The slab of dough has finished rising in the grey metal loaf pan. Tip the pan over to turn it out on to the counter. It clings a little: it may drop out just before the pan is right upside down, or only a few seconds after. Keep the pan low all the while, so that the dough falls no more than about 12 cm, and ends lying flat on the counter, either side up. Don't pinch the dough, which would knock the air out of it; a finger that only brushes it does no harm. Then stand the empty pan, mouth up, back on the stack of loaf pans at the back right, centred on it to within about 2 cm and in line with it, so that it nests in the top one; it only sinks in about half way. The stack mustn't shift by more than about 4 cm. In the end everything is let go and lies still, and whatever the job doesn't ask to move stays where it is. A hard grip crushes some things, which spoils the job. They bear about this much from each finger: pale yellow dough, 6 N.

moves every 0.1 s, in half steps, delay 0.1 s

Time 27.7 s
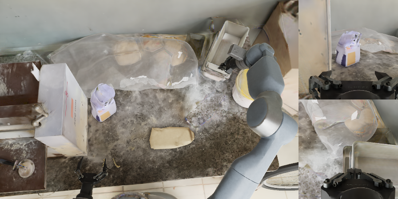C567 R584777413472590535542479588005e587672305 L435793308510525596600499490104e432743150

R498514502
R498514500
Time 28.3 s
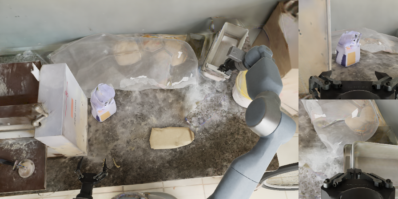C567 R584781413472590535542479588005e587674306 L435793308510525596600499490104e432743150

R498514500
R498512502
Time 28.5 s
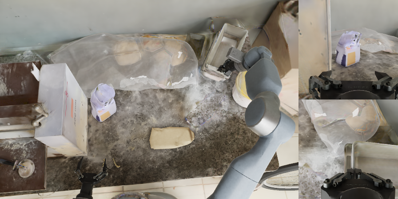C567 R584782413472590534542479588005e586675306 L435793308510525596600499490104e432743150

R498512500e510514500
R498512500e510514500
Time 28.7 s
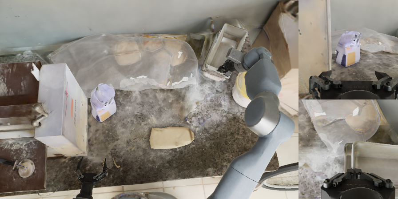C567 R583783413472590535542479588005e587676307 L435793308510525596600499490104e432743150

R500508500
R500506500
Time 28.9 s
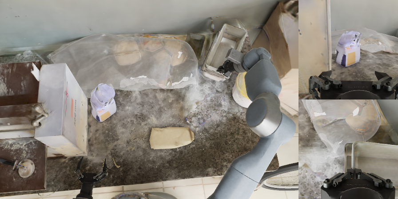C567 R583784413472589535542479588005e588676306 L435793308510525596600499490104e432743150

R500506498
R501506496
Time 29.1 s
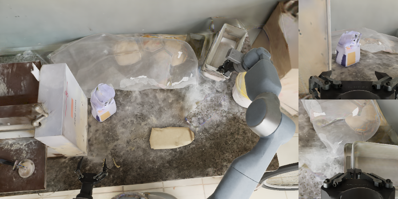C567 R583784413472589535542479588005e588677306 L435793308510525596600499490104e432743150

R501506496
R501506496
R501504496
R500500500
hold
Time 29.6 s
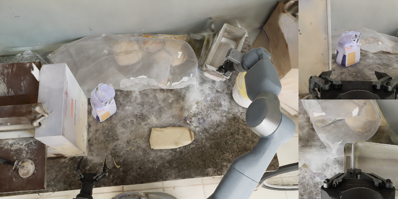C567 R583784413472589535542479588005e588677306 L435793308510525596600499490104e432743150

hold
hold
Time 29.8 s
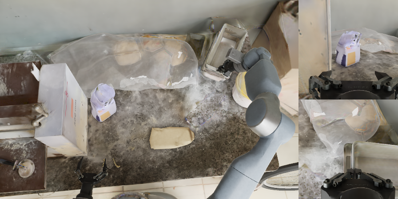C567 R583784413472589535542479588005e588677307 L435793308510525596600499490104e432743150

hold
R500500500500500500514
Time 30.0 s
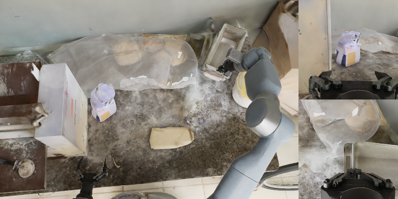C567 R583784413472589535542479588005e588677307 L435793308510525596600499490104e432743150

R500500500500500500512
R500500500500500500510
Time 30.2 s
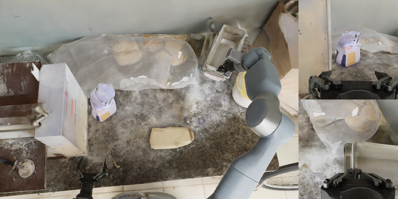C567 R583784413472589535542479588010e588677307 L435793308510525596600499490104e432743150

hold
hold
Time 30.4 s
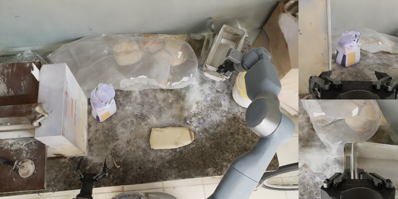C567 R583784413472589535542479588016e588677307 L435793308510525596600499490104e432743150

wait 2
R495470495
R490440488
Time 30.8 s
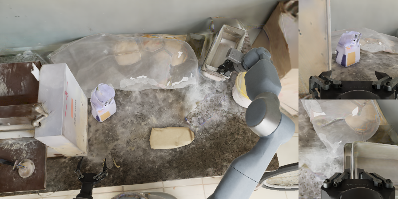C567 R583784413472590535543479588016e588676306 L435793308510525596600499490104e432743150

R483426479502498500540
R481434466502498500540
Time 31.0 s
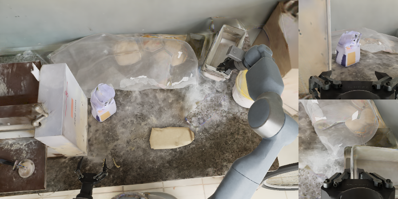C567 R582776412472589535542479588021e588671304 L435793308510525596600499490104e432743150

R478460454500500500531
R474476453500500500512e528464454
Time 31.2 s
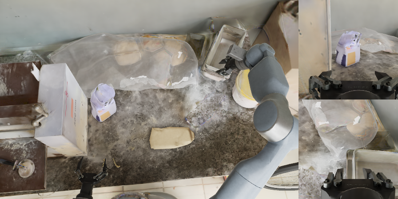C567 R580770409472589536542478588050e590666299 L435793308510525596600499490104e432743150

R476490453e529478460
R482494475
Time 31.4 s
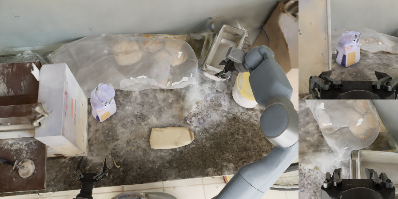C567 R579769404473589536543478588057e592662295 L435793308510525596600499490104e432743150

R483496479
R490498478
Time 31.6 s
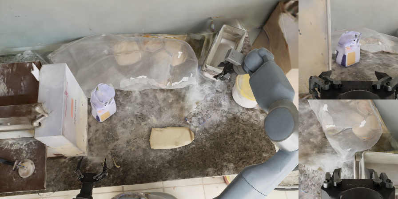C567 R577768402472589536542478588057e593661293 L435793308510525596600499490104e432743150

R488498478
R491498480
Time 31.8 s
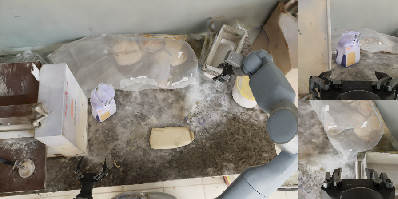C567 R576768400472589536542478588057e594659291 L435793308510525596600499490104e432743150

R493498485
R494500487
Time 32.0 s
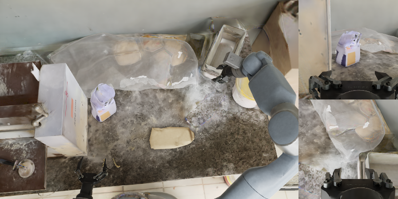C567 R575768398472589535542478588057e594659290 L435793308510525596600499490104e432743150

R494500487
R496500487
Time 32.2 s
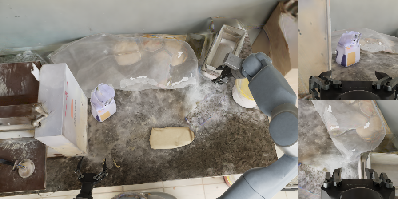C567 R574768397472589536542478588057e595658289 L435793308510525596600499490104e432743150

R496498487
R497500491
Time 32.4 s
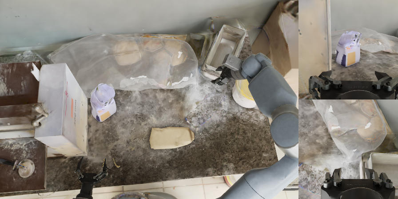C567 R574768396472589535542478588057e595657288 L435793308510525596600499490104e432743150

R499500496
hold
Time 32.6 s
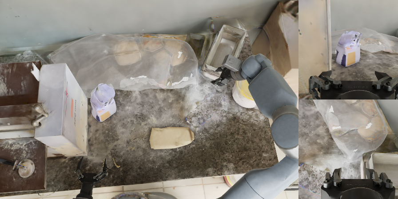C567 R573768395472589535542478588057e595657288 L435793308510525596600499490104e432743150

hold
hold
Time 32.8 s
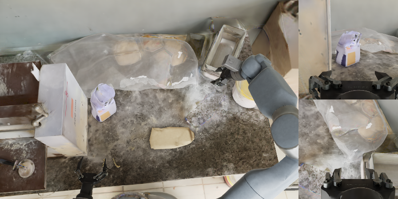C567 R573768395472589535542478588057e595657288 L435793308510525596600499490104e432743150

hold
hold
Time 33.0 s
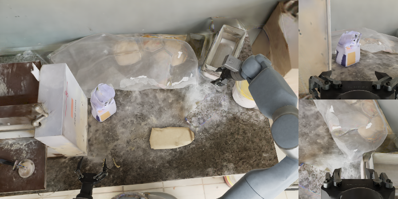C567 R573768395472589535542478588057e595657288 L435793308510525596600499490104e432743150

hold
hold
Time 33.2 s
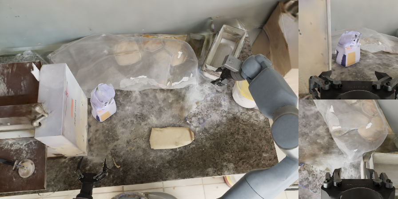C567 R573768395472589535542478588057e595657288 L435793308510525596600499490104e432743150

hold
hold
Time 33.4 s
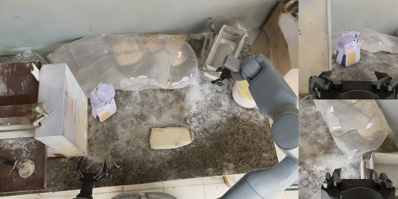C567 R573768395472589535542478588057e595657288 L435793308510525596600499490104e432743150

hold
hold
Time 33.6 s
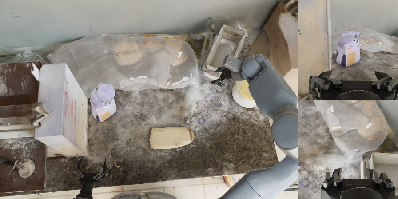C567 R573768395472589535542478588057e595657288 L435793308510525596600499490104e432743150

hold
hold
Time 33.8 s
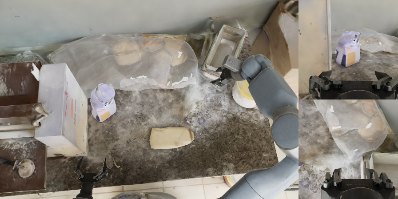C567 R573768395472589535542478588057e595657288 L435793308510525596600499490104e432743150

done
